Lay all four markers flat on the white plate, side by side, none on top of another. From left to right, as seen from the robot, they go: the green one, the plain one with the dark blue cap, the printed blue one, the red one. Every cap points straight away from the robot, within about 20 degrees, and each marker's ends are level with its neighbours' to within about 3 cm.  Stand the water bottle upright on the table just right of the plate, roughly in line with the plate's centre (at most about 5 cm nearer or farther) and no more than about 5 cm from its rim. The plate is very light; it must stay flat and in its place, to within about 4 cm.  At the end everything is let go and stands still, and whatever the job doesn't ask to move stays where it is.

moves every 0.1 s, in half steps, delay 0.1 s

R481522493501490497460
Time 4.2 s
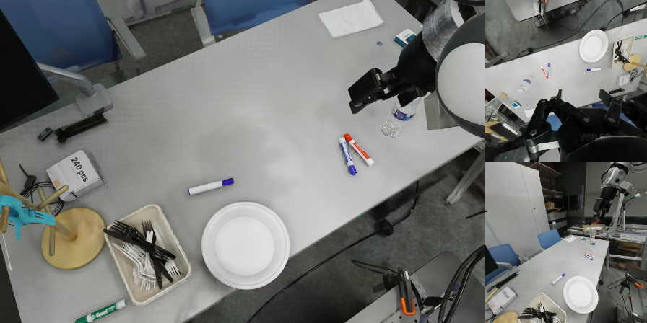C562 R553623340481597517405486474089e604557214

R463542486503480497460
R445560477505470496462
R437570470505464496472
R436572466506462495481
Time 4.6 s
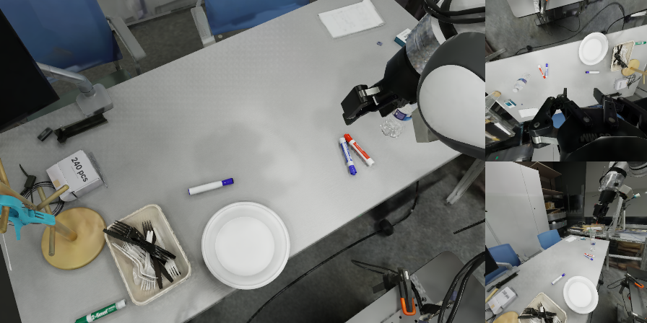C562 R547630337481597516408488464057e604557214

R451554476505470496491
R452550472505470496500
R450548468505468497500
R441554463507464497500
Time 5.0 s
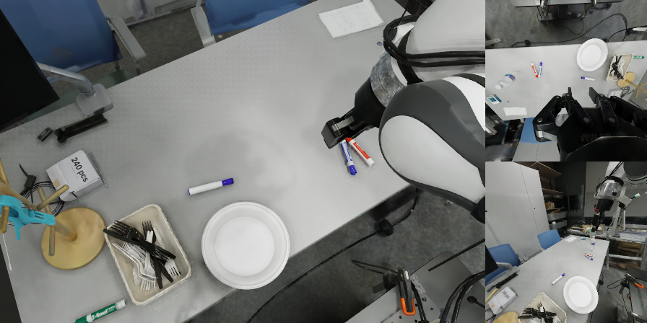C562 R540638332482597515414491450048e604557215

R451546470505472497500
R448546464505470497500
R447548463505468497500
R440552457506464499500
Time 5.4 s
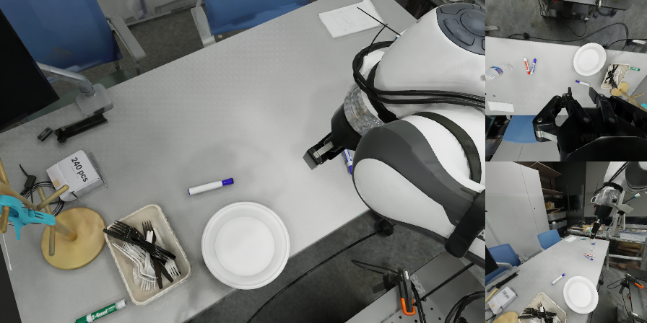C562 R532645326481597514422494438048e604557215

R451542465504472500500
R449544462504470500500
R446544459506468499500
R438550452506464499500
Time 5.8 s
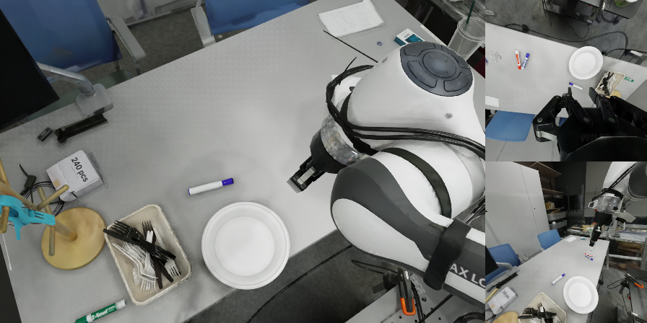C562 R525652320481597514431497427048e604557216

R448540460504472500500
R446542459504470500500
R445544457504468500500
R436548452507464501500
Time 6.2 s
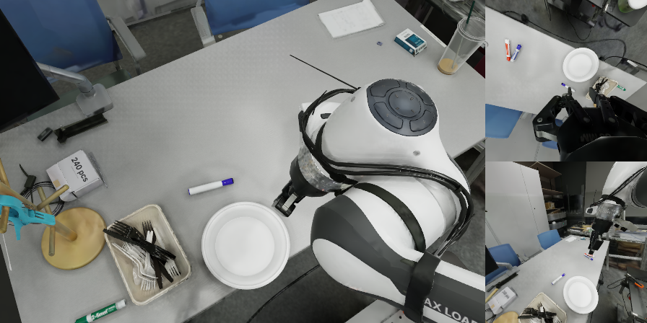C562 R517658313480597514443500418048e603557218

R448540460504472500500
R446542459504472500500
R443542458505470502500
R436548452507464501500
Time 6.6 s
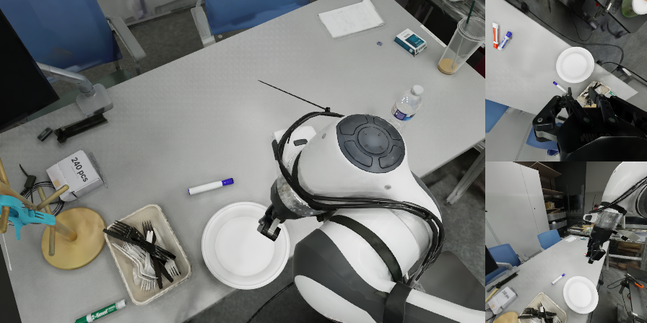C562 R509664306478597513455502411048e601556220

R447540461505472502500
R446542459504470500500
R441542459505468502500
R434546453505464502500
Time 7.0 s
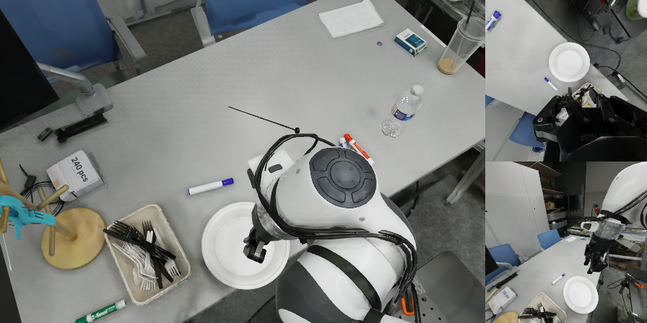C562 R502670299477596513469505405048e598556223

R445540462505472502500
R444542460505472502500
R439544460505470502500
R432548454505466502500
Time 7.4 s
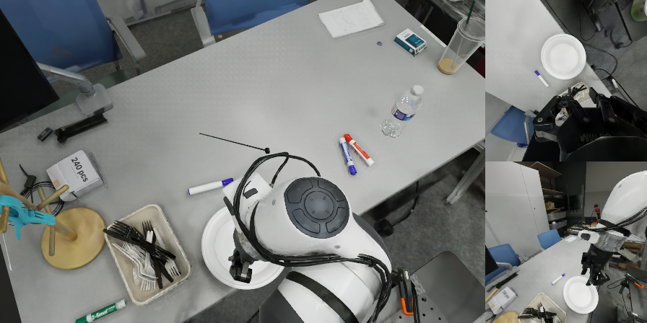C562 R494676293474596512483508402048e593555227

R443540463503472503500
R438540462503470503500
R435540464505468502500
R424544460505464502500
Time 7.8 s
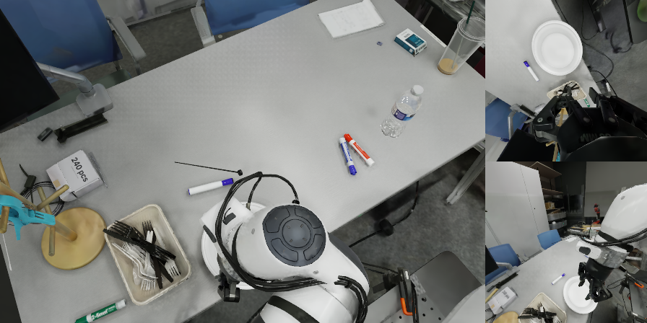C562 R486682286472596510497510401048e587556230

R435536469505472502500
R428540469503472503500
R424542469504470505500
R415546464504466505500
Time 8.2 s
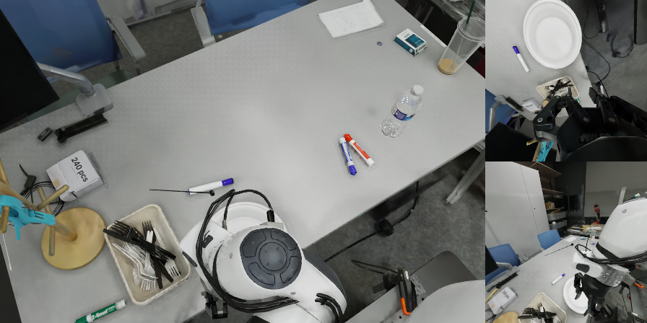C562 R478687280470595509511513401048e579557233

R429540471504472505500
R426542473504470505500
R421544473506468504500
R411546471506466504500
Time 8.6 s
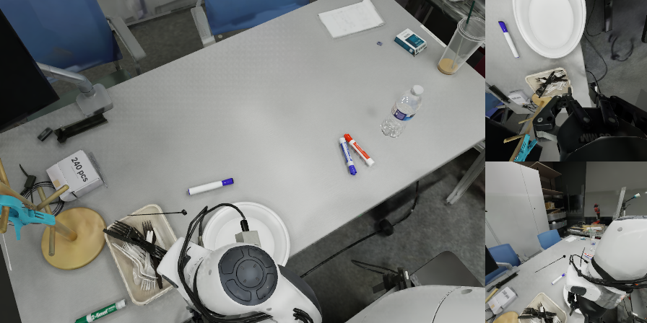C562 R470693274468594506526515405048e570559236

R425540475504472505500
R419544478502482504500
R416546480502488504500
R407548479502492504500
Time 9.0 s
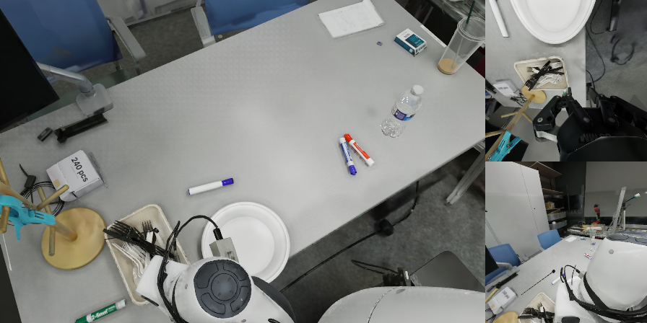C562 R460698269466594504535517408048e562563239

R419542482501494502500
R415546489
R393546483
R500500500500500500500
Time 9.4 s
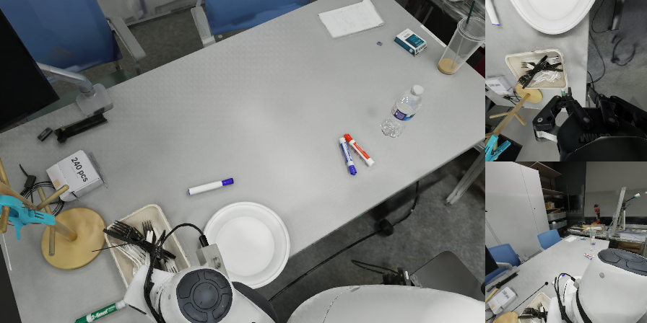C562 R457703268467594504538517409048e556566241

R500500500
R497490499
R491486500
R493488499
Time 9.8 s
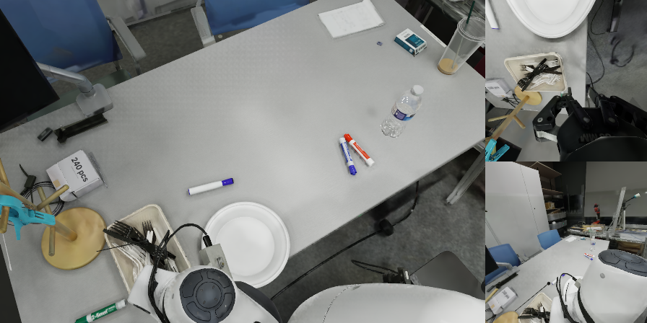C562 R459704268468595504538516409048e557566241

R494488501
R494488501
R495490503e505498502
R495494509500498500500e503500512
R498502519497498497500e504504527
R502510532495496494500e504510547
R505518544493498490500e503514565
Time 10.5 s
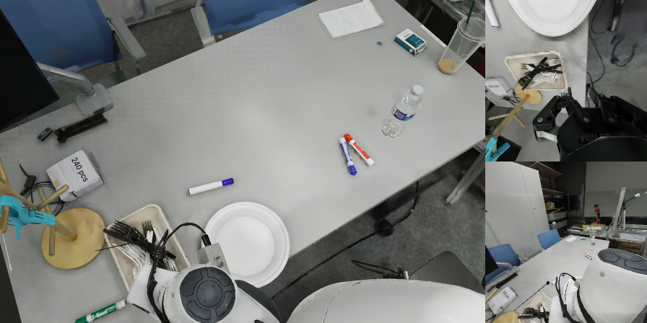C562 R458703269467594503539516410048e558566244

R505522553490498489500e507520581
R501520559490502492500e511524590
R496512563490502493500e518526595
R495504564491504495500e525526592
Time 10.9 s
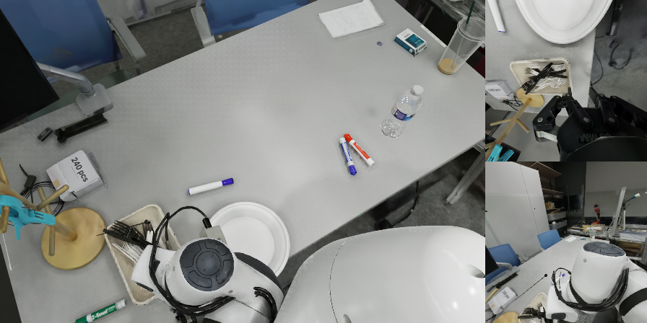C562 R460704278470595500541513410048e561567253

R493496561492504497500e530524583
R493492552493504499500e528522571
R493494536495504498500e522518552
R492500517497502497500e512514534
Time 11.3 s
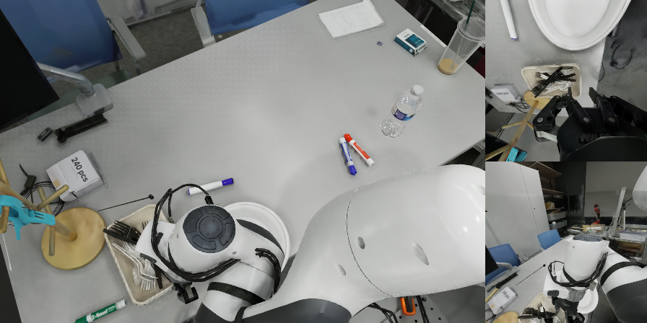C562 R460702288469595499540512409048e565569262

R495504503496502495500
R495506494496502495500
R497506493496502495500
R498508496497502495500
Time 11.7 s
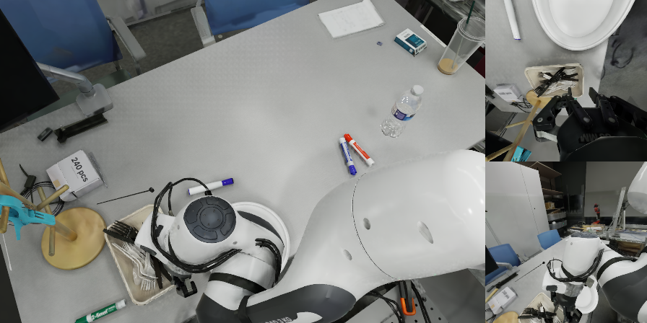C562 R459702288469595499540512409048e566570265

R500508500497502495500
R500508500
R498506501
hold
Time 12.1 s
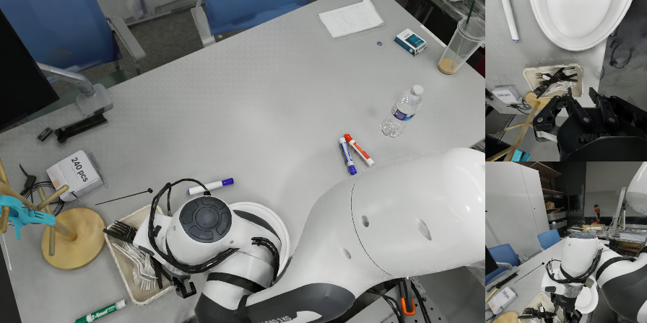C562 R460703288471596498539510408048e566570265

hold
hold
hold
hold
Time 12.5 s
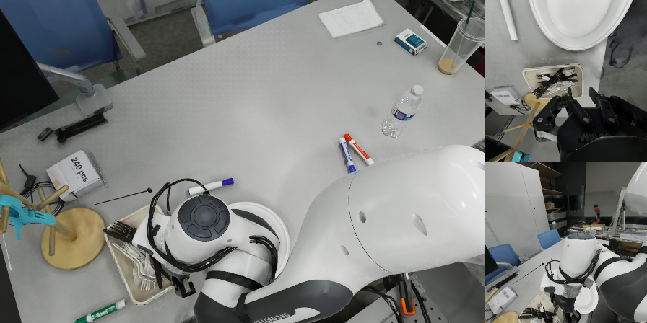C562 R459703288471596498539510408048e566571267

hold
Re515508522
Re530518546
Re543530568
R499502503e547540582
R494504501e547550586
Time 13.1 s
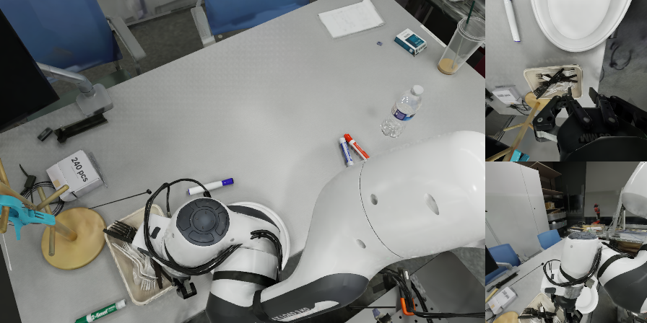C562 R461702288472596500539511409048e570574273

R489504496e547556586
R490502493e547560582
R492500493e547562577
R496498495e548564570
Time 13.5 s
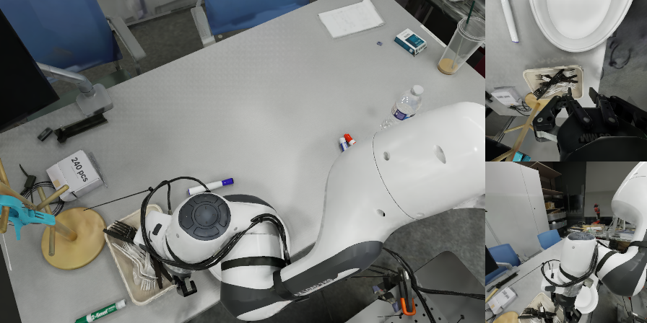C562 R460703288471596497539509408048e577581284

R499498498e548566566
R500498500e546568562
Re545572559
Re543576555
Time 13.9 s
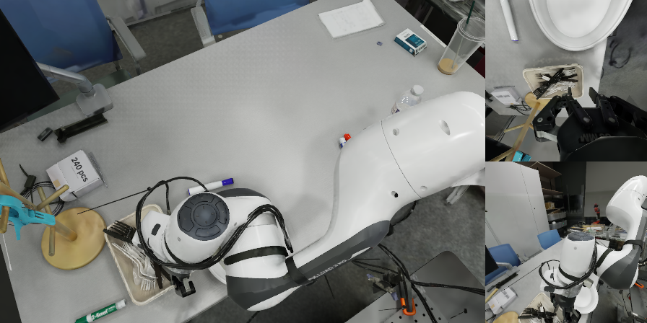C562 R459703288471596498539509408048e584591294

Re541580551
Re538584549
Re536588545
Re535590541
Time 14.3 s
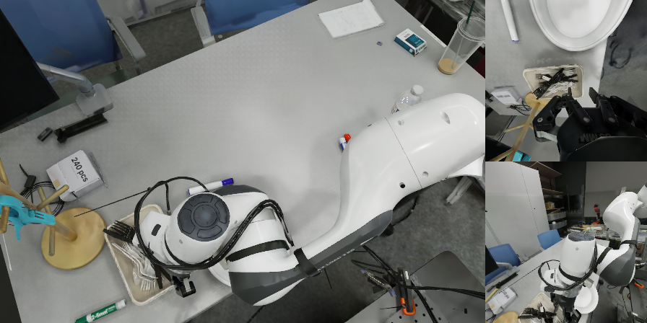C562 R460703288471596498539510408048e590602301

Re529584533
hold
hold
hold
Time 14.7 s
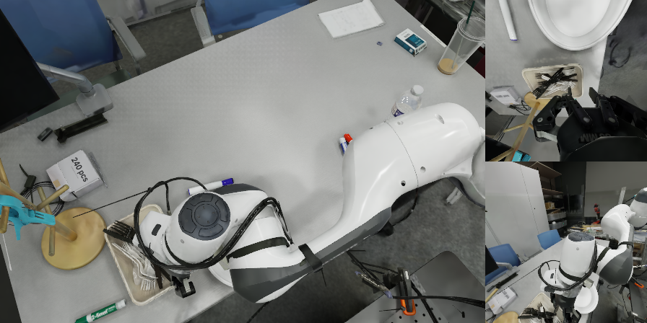C562 R459703288470595496539508408048e593612305

R503496503
R504496505505498497500
R504496505
R506500504
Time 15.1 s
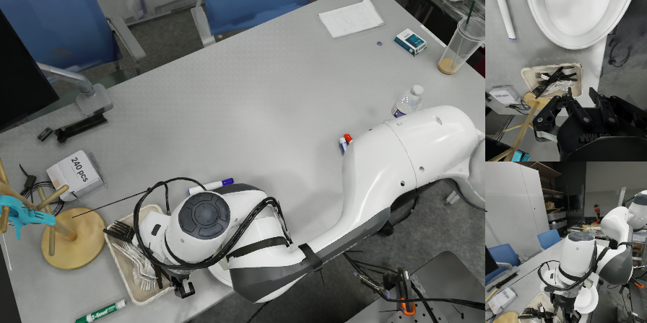C562 R459703287470595496539509408048e594614306

R506502504
R505502502
R505502502
R505502502
R504502500
R504502498
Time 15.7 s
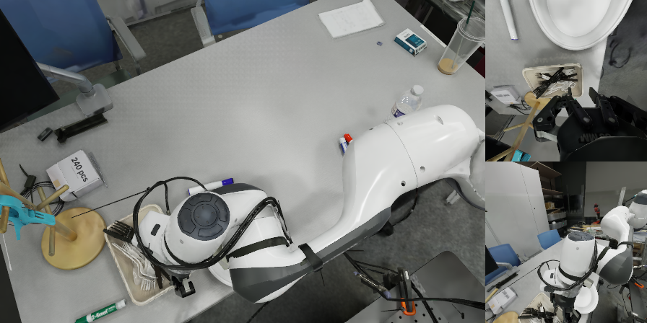C562 R459703288471596498539510409048e593614306

hold
hold
hold
hold
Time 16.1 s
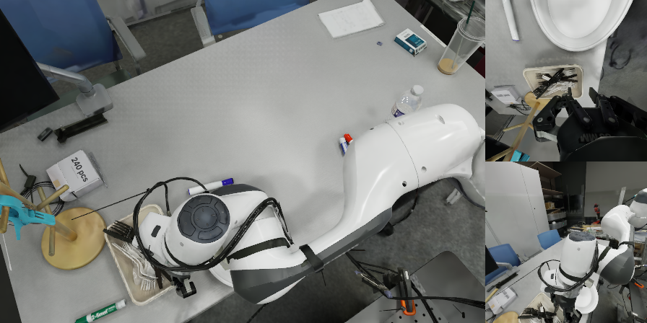C562 R460703288472596498540510409048e593613305

hold
R497500497
R497498497
R497498497
R467504504496500502500
R439510511494500501500
R433512511494500501500
R415516502491498500500
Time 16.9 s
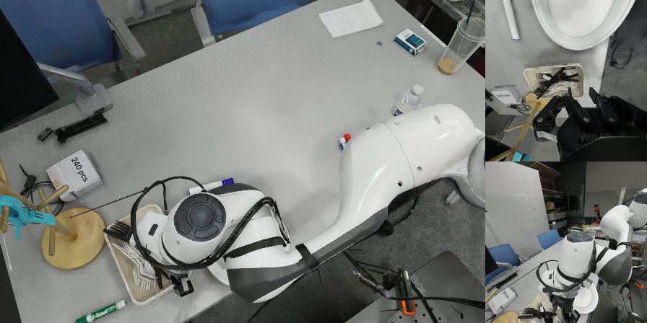C562 R456703290472596499539510408048e589613305

R405518489489498501500
R409520485487496500500
R409528474487496500500
R410534467486494498500
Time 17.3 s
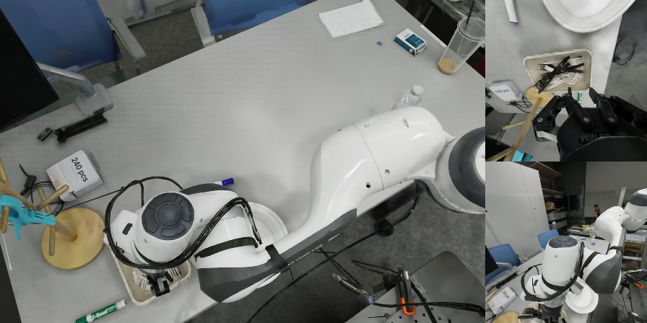C562 R444704288471596497538509408048e578616304

R424536469486494498500
R425542462485494496500
R425546458485494496500
R443542467487494495500
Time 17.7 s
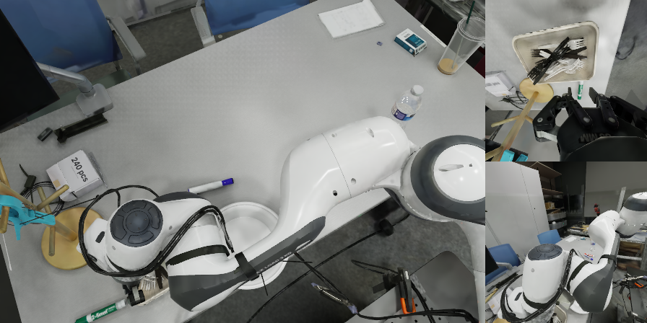C562 R432706282470595493538506408048e568620303

R446550464489494494500
R450554464490496493500
R462552471490496493500
R467554471493496494500
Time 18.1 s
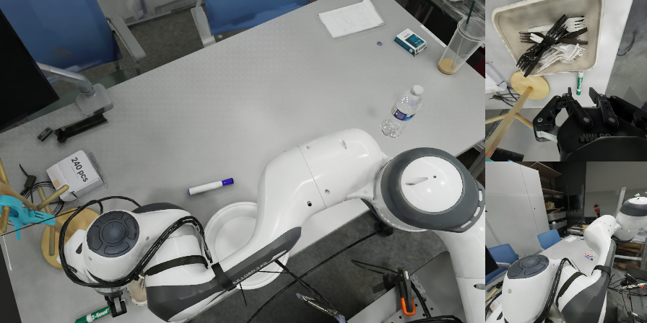C562 R424709277470595491539504408048e560624300

R473556475493496494500
R476556478493496494500
R481552482494498496500e467530487
R483550483494498496500e472528487
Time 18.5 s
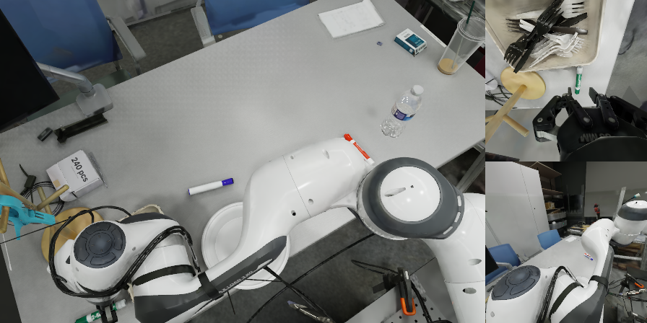C562 R421713274471595490540502408048e555626298

R487546486494498496500
R490542487496498495500
R491542486497498497500
R491542486495498498500
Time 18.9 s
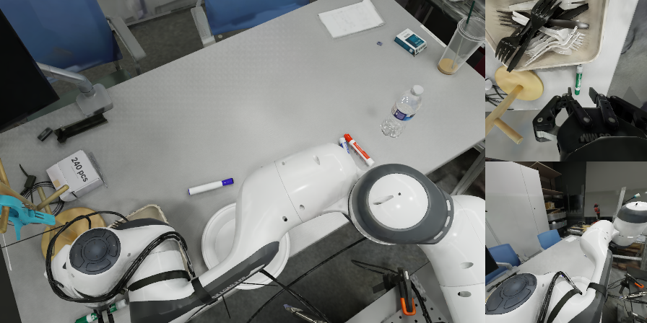C562 R419716272471595490540502408048e552627297

R491544486495498498500
R495540489494498496500
R496538491494498496500e486520493
R498534490494498496500e489520494
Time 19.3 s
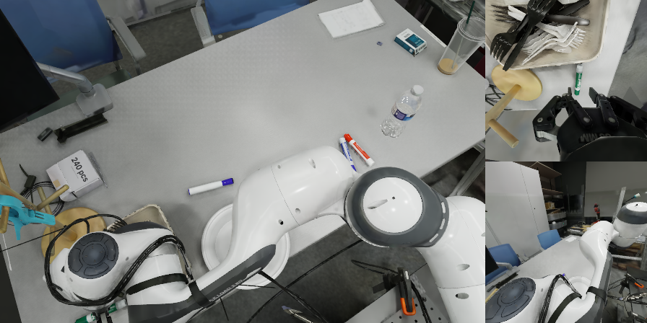C562 R418717272471595490540503408048e551627296

R498532492494498496500
R501530493497498497500
R502528495
R502526495
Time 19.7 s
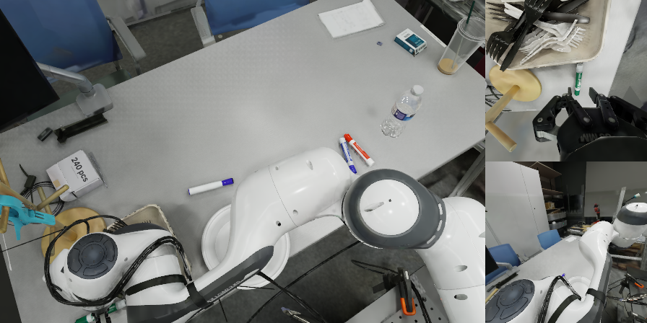C562 R418719271472595490540502408048e550628296

R499520494
R497512495
R498504496
hold
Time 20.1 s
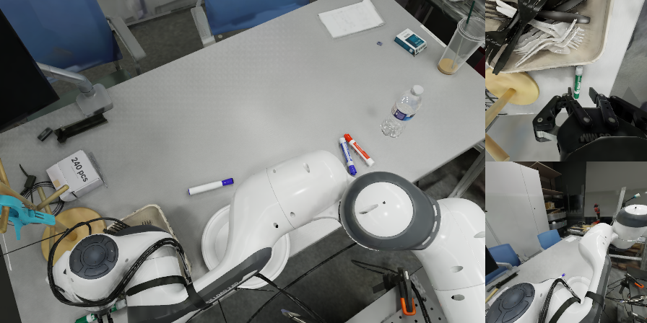C562 R418722271472595488540500409048e550629296

hold
R500496500
R502496499
R502496499
R502496499
R502496499
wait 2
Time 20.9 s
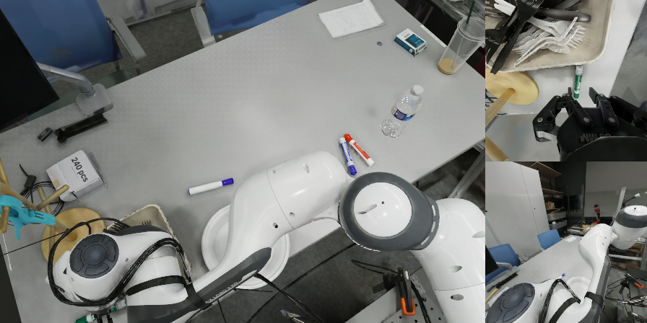C562 R417722271472595488541500409048e550630296

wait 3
R499516498
R494530496
R491540495
R488546497
R484546499
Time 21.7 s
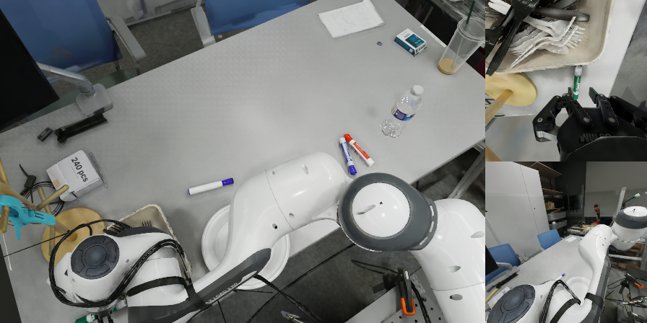C562 R418724270473595487541499409048e549631295

R480540500
R479534503e475508483
R478532506e475504483
R480530505
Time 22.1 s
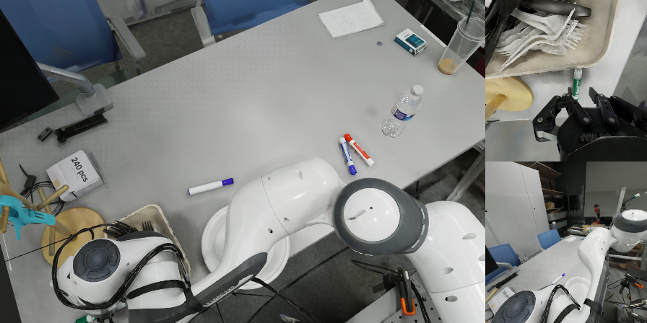C562 R417729269473595486541499409048e547633294

R482526504
R486518504
R486514504
R489510505
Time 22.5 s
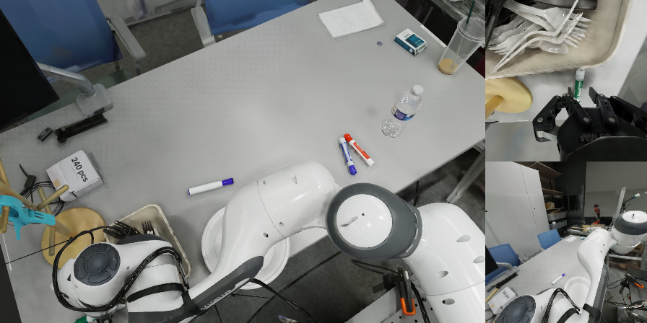C562 R416731269473595487541500409048e546634293

R491510504
R491510504
R492510502
R492510502
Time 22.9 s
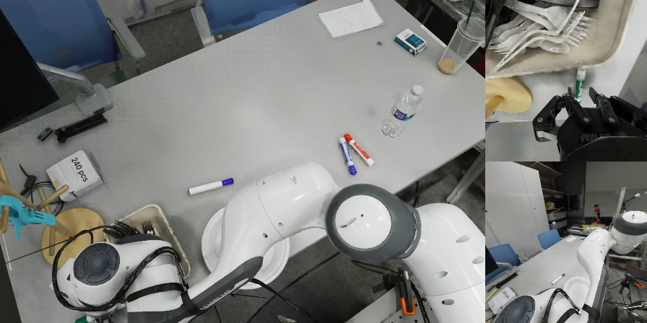C562 R415731269472595488541500409048e545634293

R494506501
R496502502
hold
hold
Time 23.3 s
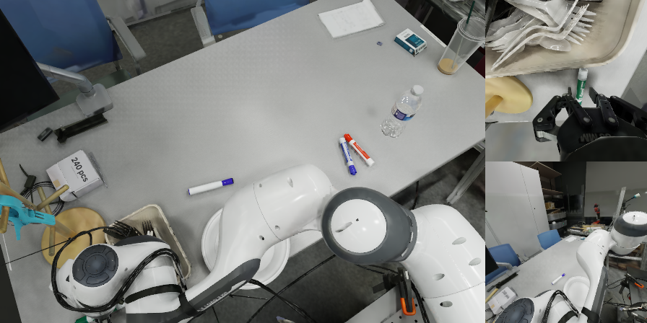C562 R414732269472595488541500409048e544634292

hold
hold
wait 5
R504500498499500498460
R504500498499500498460
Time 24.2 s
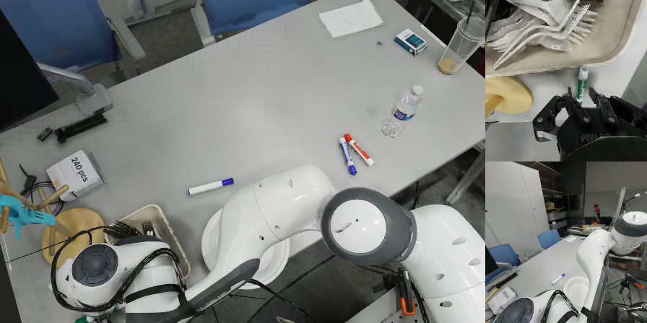C562 R414732269472595488541500409046e544634292

R504500498499500498460
R503500501500500500464
R503500501500500500474
R503500501500498500482
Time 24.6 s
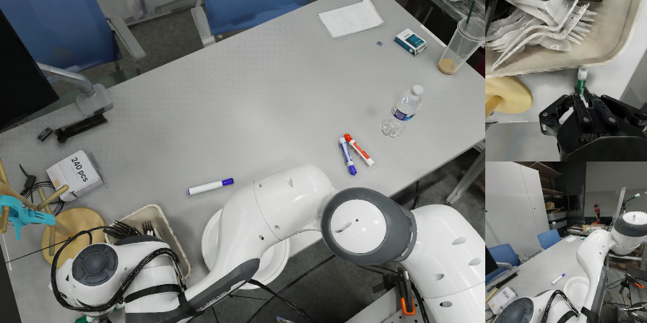C562 R414732269472595488540500409018e544634292

R503500501500498500483
R502500499500500500483
hold
hold
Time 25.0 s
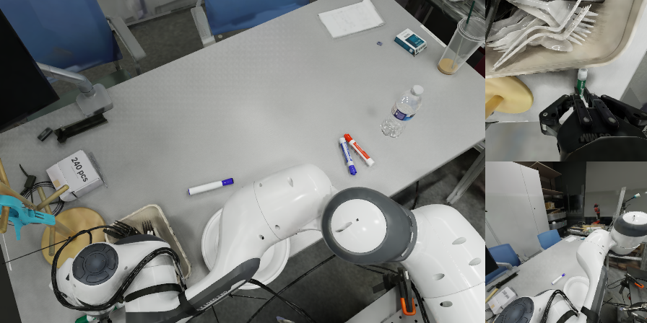C562 R414732269472595488541500409018e545634293

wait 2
R501476497
R502452499
R504410498
R504376500
R523372511
R539380522505500496490
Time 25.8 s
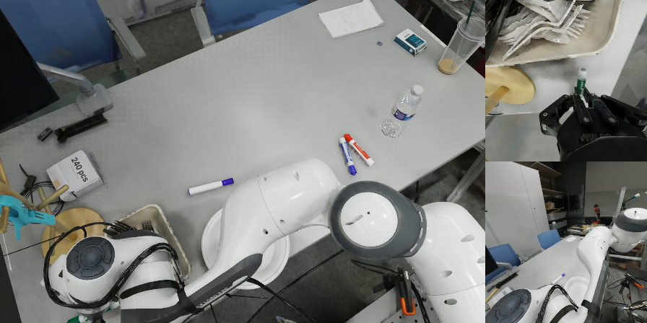C562 R413719268470594485541499409018e548630294

R564420539506500495490
R583456550506500493490
R578482545504500494490
R583492545502512495490
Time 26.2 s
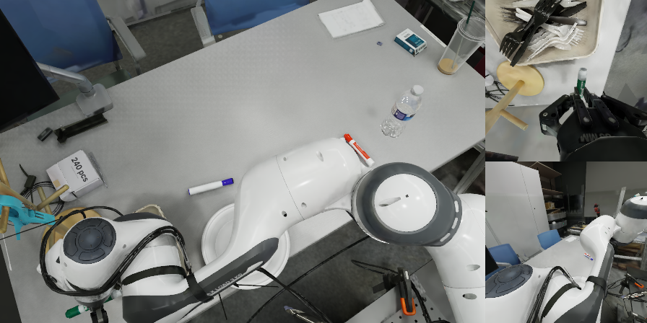C562 R421710275471595487540500408018e555622298

R584492543501522497490
R578486541504530498490
R579482543504536500490
R583480545507540501490
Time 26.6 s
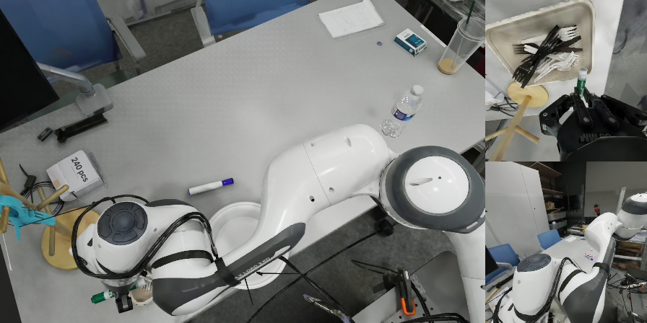C562 R433711280472595487530496405018e566619302

R583480545507540501490
R587482546510542502490
R591484544510542502490
R587486541510542502490
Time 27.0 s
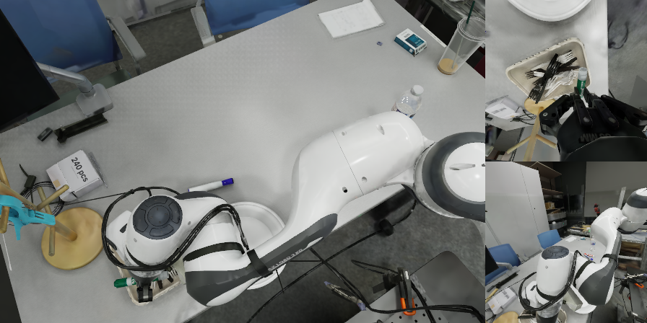C562 R445710286471595493512496401018e577613303

R591486539509542500490
R591488539509544500490
R586486537510540502490
R586488537510542502490
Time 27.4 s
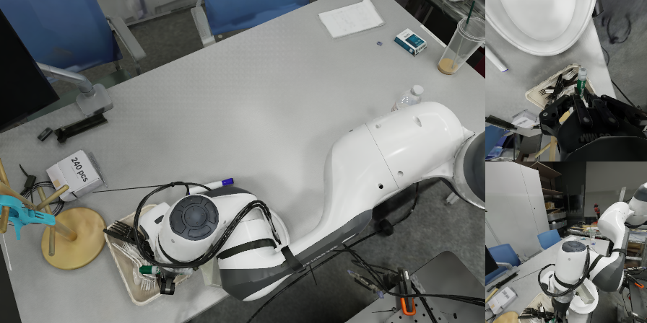C562 R458710291471596498492496400018e587606302

R588488538510544502490
R578488534510540502490
R578492534510542502490
R580496535510546502490
